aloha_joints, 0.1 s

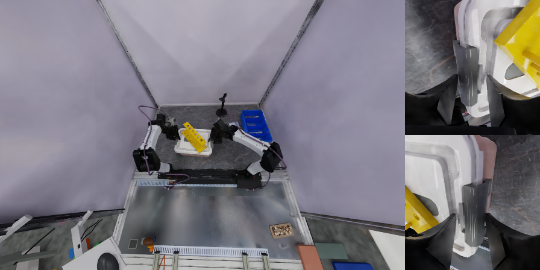R joints 44 86 69 -42 -4 54, 228 -25 159, 31 41 -85, -7 -89 -46, 44. L joints 4 81 67 -62 26 5, 255 252 155, 24 -43 -87, -11 -90 41, 42. Camera -164 12 955, 49 4 -87, 1 -100 -4
[0.077, 1.419, 1.163, -1.088, 0.452, 0.087, 0.49, 0.762, 1.497, 1.199, -0.737, -0.068, 0.945, 0.52]

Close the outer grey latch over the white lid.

[0.082, 1.421, 1.156, -1.082, 0.473, 0.093, 0.37, 0.764, 1.501, 1.180, -0.725, -0.062, 0.960, 0.37]
